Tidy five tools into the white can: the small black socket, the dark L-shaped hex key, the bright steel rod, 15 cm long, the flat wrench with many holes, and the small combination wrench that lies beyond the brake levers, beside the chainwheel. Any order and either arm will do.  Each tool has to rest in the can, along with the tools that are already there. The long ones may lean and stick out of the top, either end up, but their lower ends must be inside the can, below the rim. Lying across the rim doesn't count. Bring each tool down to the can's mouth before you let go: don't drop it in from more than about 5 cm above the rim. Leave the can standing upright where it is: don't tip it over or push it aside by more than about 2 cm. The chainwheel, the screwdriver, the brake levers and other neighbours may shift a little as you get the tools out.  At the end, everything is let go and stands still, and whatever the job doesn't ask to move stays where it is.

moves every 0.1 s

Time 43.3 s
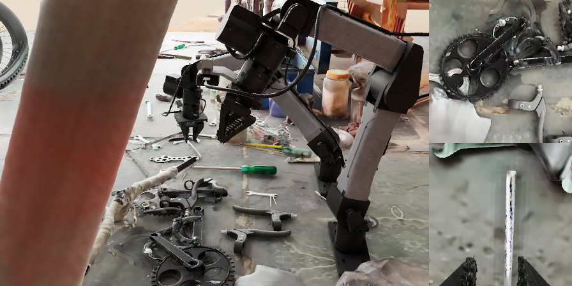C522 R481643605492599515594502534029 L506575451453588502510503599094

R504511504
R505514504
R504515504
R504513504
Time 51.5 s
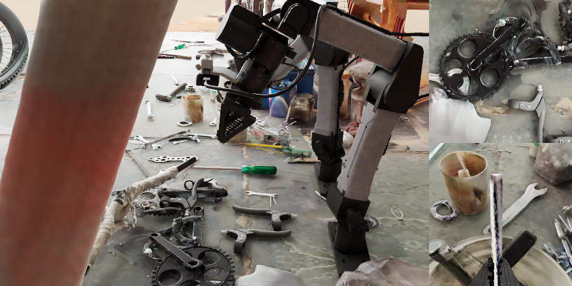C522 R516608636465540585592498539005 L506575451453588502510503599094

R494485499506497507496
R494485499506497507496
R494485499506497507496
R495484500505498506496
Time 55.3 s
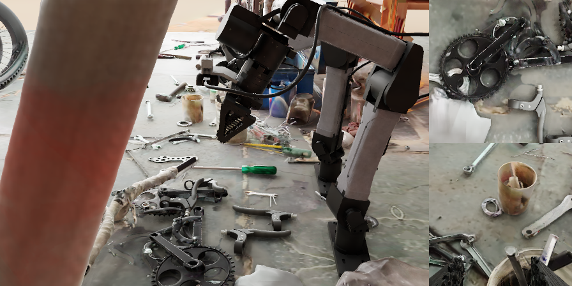C522 R505590623448550570580498560045 L506575451453588502510503599094

R469519461487483483500
R469525462487483482500
R471530462487483481500
R472529463487482481500
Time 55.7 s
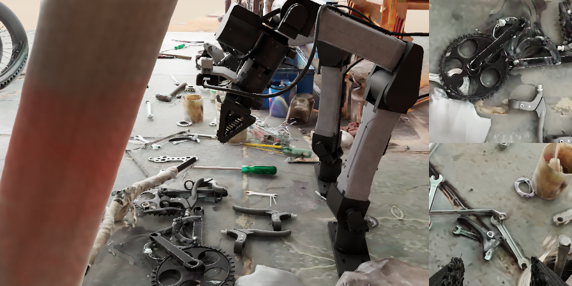C522 R495594613446563557569494572045 L506575451453588502510503599094

R473529464488482482500
R474529464488482483500
R475532464488482483500
R475532464488482483500
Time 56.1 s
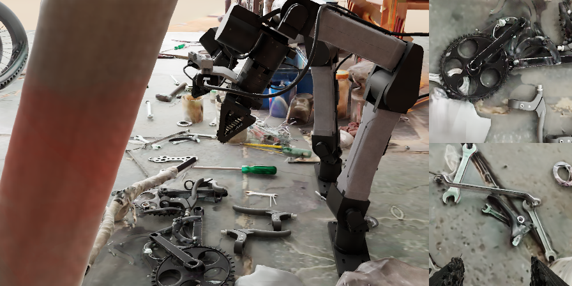C522 R487601604448574542555491583045 L506575451453588502510503599094

R476533464488482483500
R477533464488482483500
R479535464487482483500
R480536464487482482500
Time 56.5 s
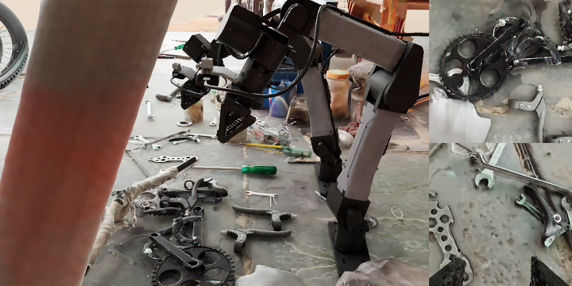C522 R478609596453583528541492591045 L506575451453588502510503599094

R482538464488482482500
R484539463488481481500
R493531470490486485500
R497531474491487485500
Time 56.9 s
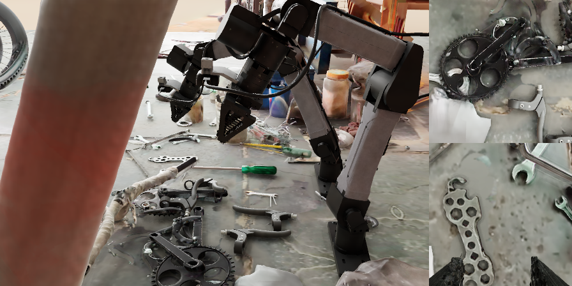C522 R471616590459590517527494596045 L506575451453588502510503599094

R500529477491488485500
R496529478492487485500
R499526479492490487500
R504526480493491487500
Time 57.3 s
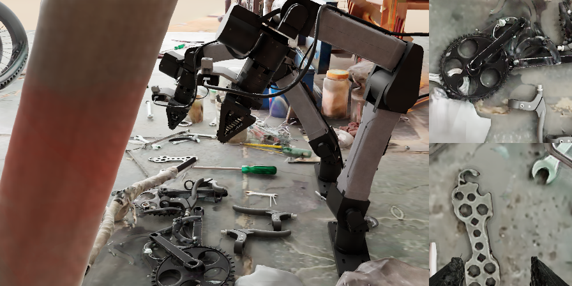C522 R468623587466594511517495598045 L506575451453588502510503599094

R506523482493491488500
R505521485494492489500
R505522485494492490500
R506522484494493490500
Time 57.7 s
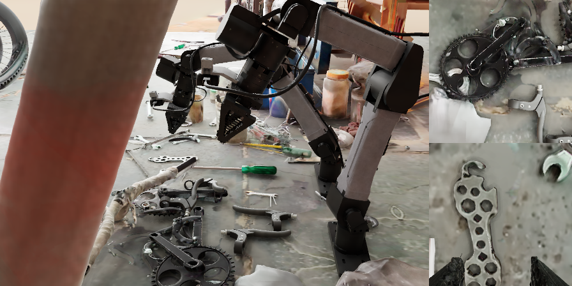C522 R468625587470595509513495599045 L506575451453588502510503599094

R505521484494493490500
R504520484494493490500
R504520484494494490500
R506517485494495491500
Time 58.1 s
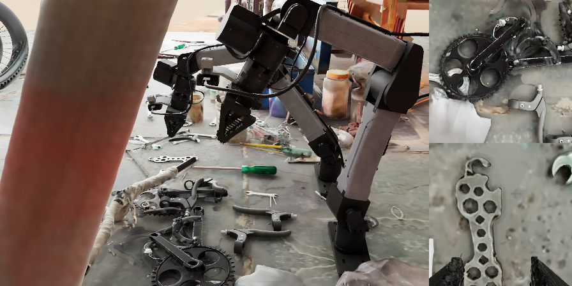C522 R467629586473596507508495600045 L506575451453588502510503599094

R508515486494496492500
R508512486494497493500
R507512487494497493500
R507511487494497493500
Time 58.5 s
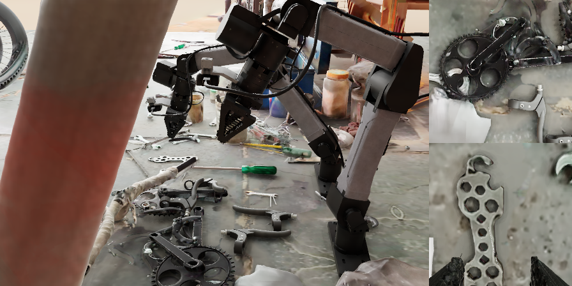C522 R467629585474596506507495600045 L506575451453588502510503599094

R507511487494497493500
R507511488495498494500
R508509490496499495500
R505504494498499497500
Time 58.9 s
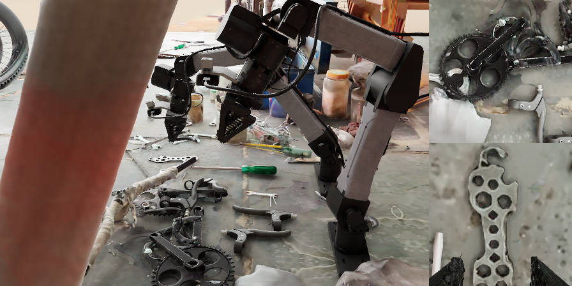C522 R468631583478597502505499600045 L506575451453588502510503599094

R503502498
R502502500
hold
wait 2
R500510501499499497500
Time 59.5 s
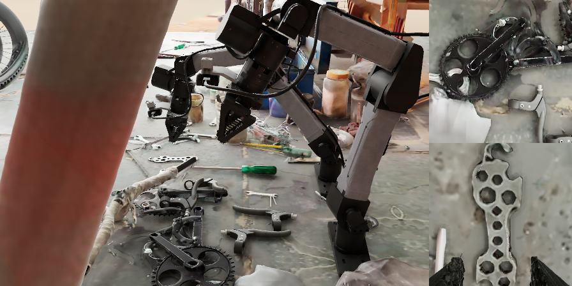C522 R469632582479598501504499600045 L506575451453588502510503599094

R500520501498498495500
R500528502498496493500
R501528502498496493500
R501516502498497495500
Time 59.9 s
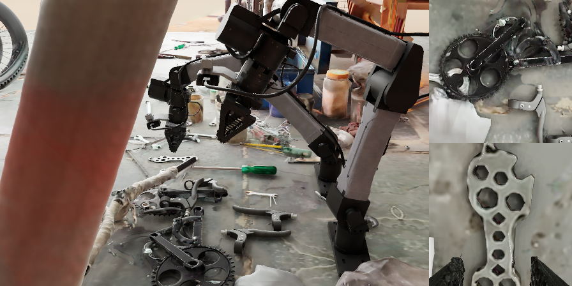C522 R469641582486599499501502600045 L506575451453588502510503599094

R500510502
R499507502
R499509502
R499512502
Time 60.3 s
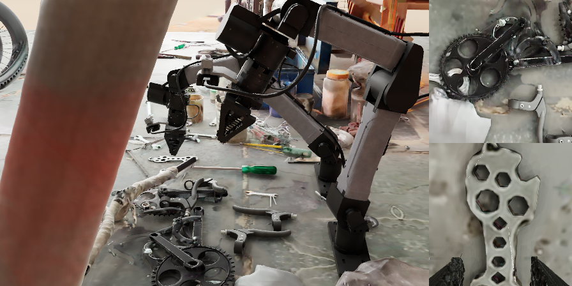C522 R469643582488599498500502600045 L506575451453588502510503599094

R499514502
R500513502
R499513502
R499513502
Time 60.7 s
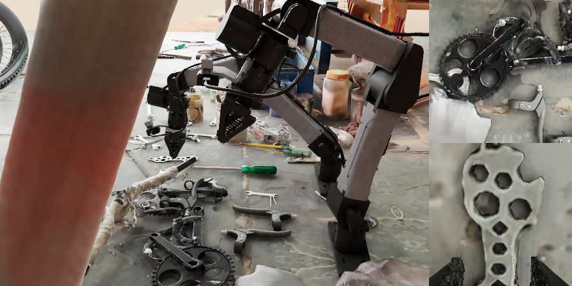C522 R469646582488599497499503600045 L506575451453588502510503599094

R499513502
R500514502
R500511502
R500508502
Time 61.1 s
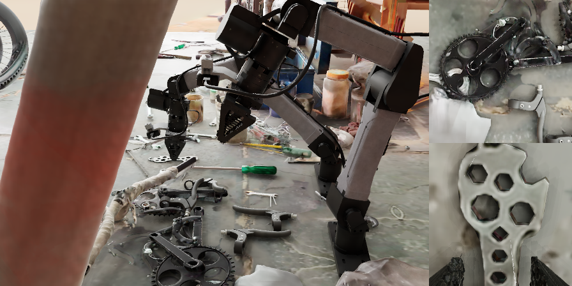C522 R469648582489599497499503600045 L506575451453588502510503599094

R499506502
R499506502
R500506501
R500506501
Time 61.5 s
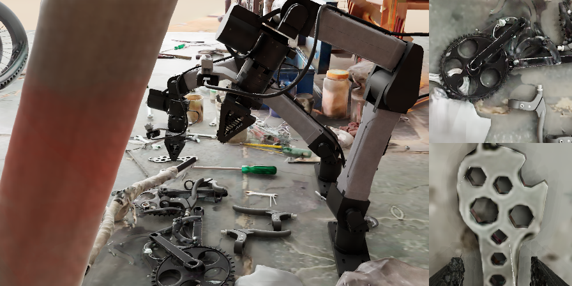C522 R469649582488599497499503600045 L506575451453588502510503599094

R500505501
R500503502
hold
hold
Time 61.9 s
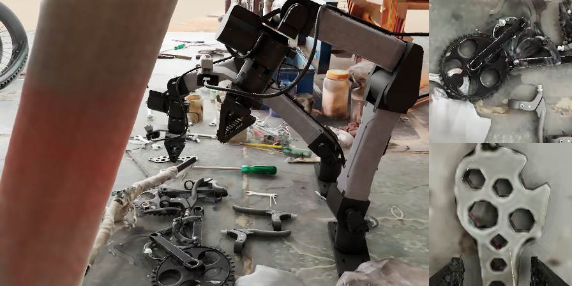C522 R468650582488599497499503600045 L506575451453588502510503599094

hold
hold
R501499500500500500460
R501498500500500500460
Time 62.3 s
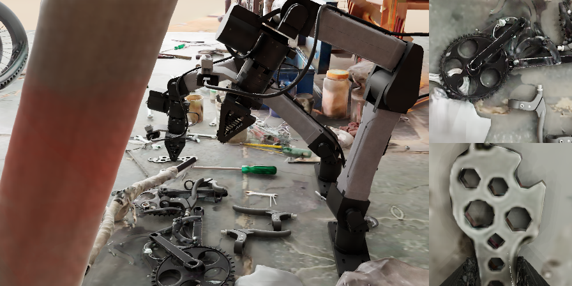C522 R468650582488599497499503600029 L506575451453588502510503599094

R501498500500500500472
R501498500500500500472
R501498499500500500472
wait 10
R503481501500503505490
R504462502501506509490
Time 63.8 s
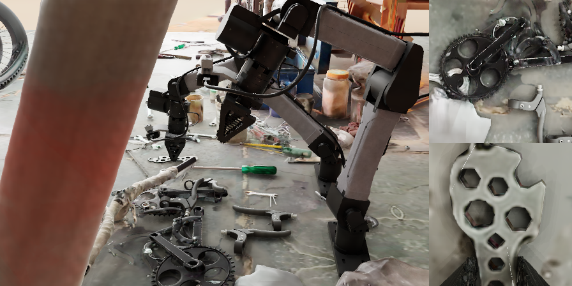C522 R469650582487599497499503600029 L506575451453588502510503599094

R509441506502510515490
R509420513503514520490
R501423516504513521490
R499416523507514524490
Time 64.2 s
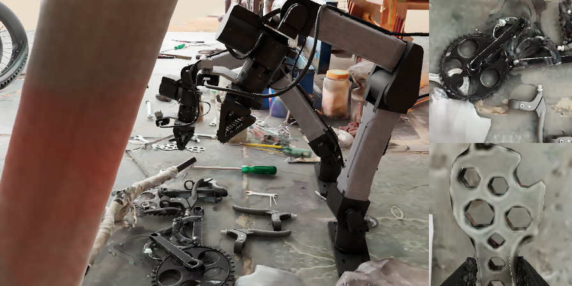C522 R474637583478598499508502600029 L506575451453588502510503599094

R504421524507515524490
R514426524507516522490
R516423528508517524490
R515422530509516524490
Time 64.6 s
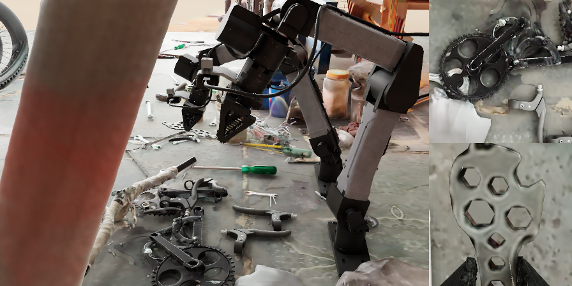C522 R481623589465593507520500598029 L506575451453588502510503599094

R514424530509515524490
R514428530510514523490
R515433528509514522490
R516434527509513522490
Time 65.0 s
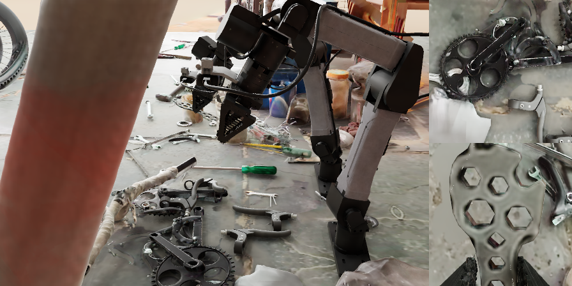C522 R488610597454587518532498595029 L506575451453588502510503599094

R515434527510513522490
R516434528510513523490
R516434529511512523490
R517435530511512523490
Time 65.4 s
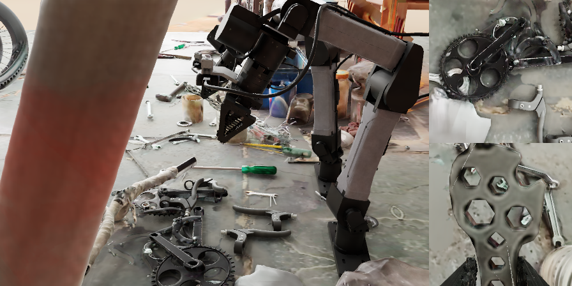C522 R494601603447581526542498591029 L506575451453588502510503599094

R517435531512511523490
R518437531512510523490
R519438532512510524490
R519440533513509524490
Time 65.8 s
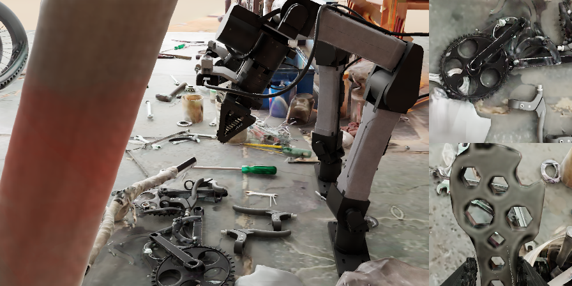C522 R502593614441571537552499585029 L506575451453588502510503599094

R519440534514509524490
R518442535515508524490
R518443535516507525490
R517447533517507524490
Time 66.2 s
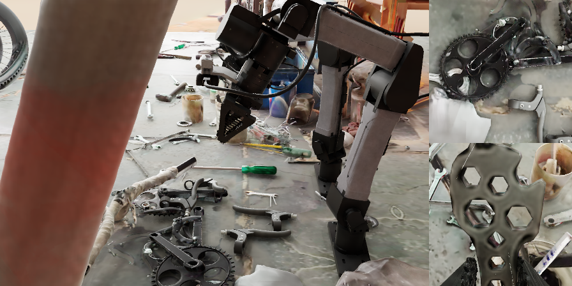C522 R509590623437563545559502581029 L506575451453588502510503599094

R516450530518506524490
R510456524519505522490
R506460519520505521490
R501465512518504518490
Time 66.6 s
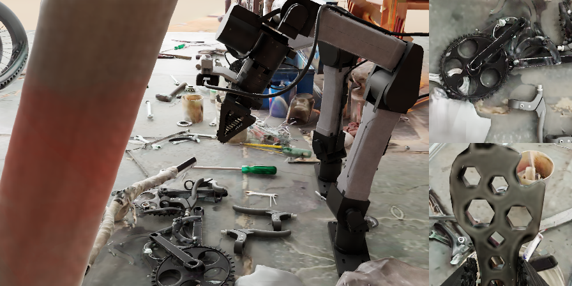C522 R514593630434554552564505577028 L506575451453588502510503599094

R499466509517503516490
R499466508516502515490
R499468507515502514490
R499472507514502512490
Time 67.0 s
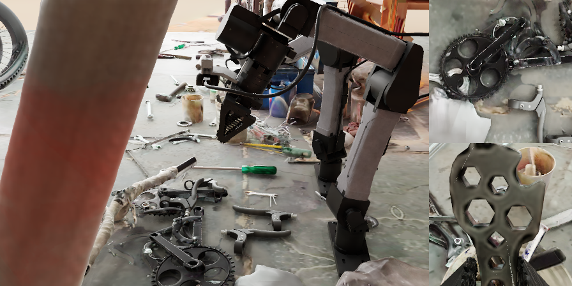C522 R514601630432549554564505576028 L506575451453588502510503599094

R499474508513502511490
R498468508513502511490
R498471509512502511490
R498473509511501510490
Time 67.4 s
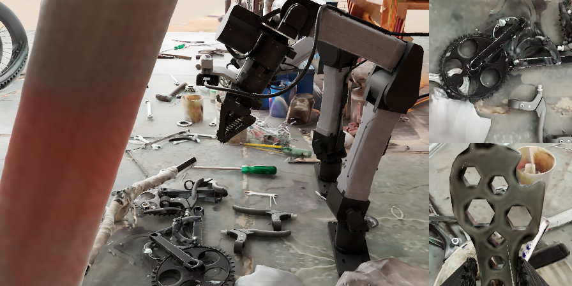C522 R514603630431546556564504576028 L506575451453588502510503599094

R498477509510501509490
R498477509510501509490
R498478509509502508490
R498477509509502508490
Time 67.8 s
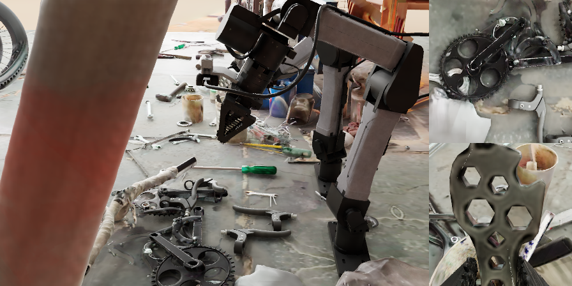C522 R514606630430545556564504577028 L506575451453588502510503599094

R498477509509502508490
R498478509509502508490
R498479509508502508490
R498476509508502508490
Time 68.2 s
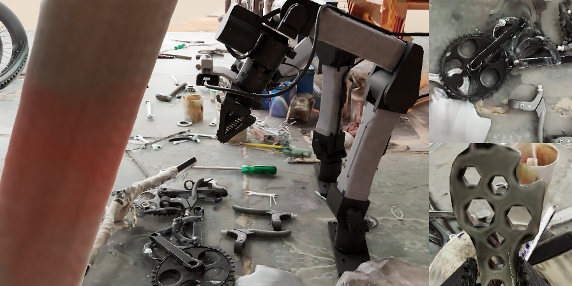C522 R514608630430545556564504577028 L506575451453588502510503599094

R498472509509502508490
R498470509509502508490
R498470509508502508490
R498471509508502508490
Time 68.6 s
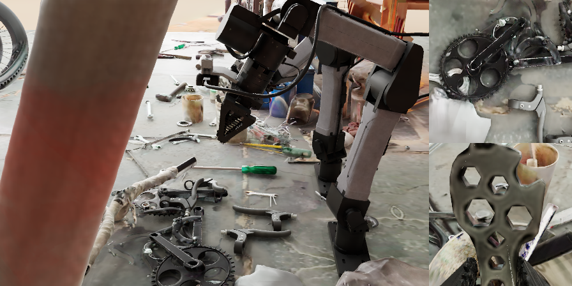C522 R514608630430544556564504577028 L506575451453588502510503599094

R499471509508502507490
R499473508507502507490
R499476506506501505490
R499480504505501504490
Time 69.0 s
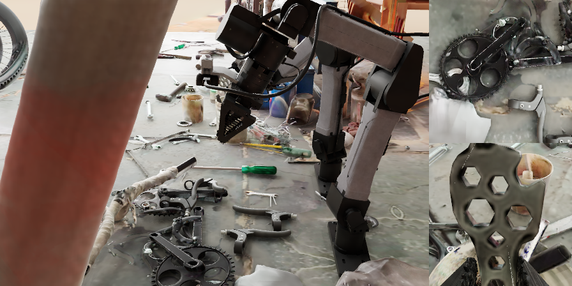C522 R514605632429540558565504576028 L506575451453588502510503599094

R499484502504500503490
R500486502504500502490
R500488501503500501490
R500490500
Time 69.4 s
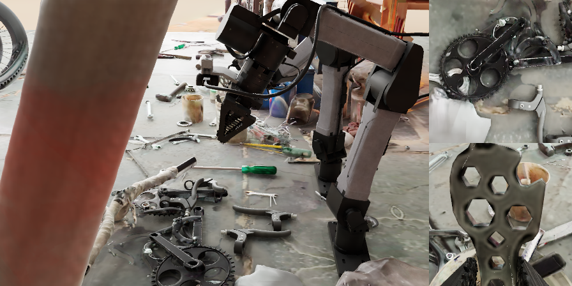C522 R514603632429537560565504576028 L506575451453588502510503599094

R500494500
R499497501
hold
hold
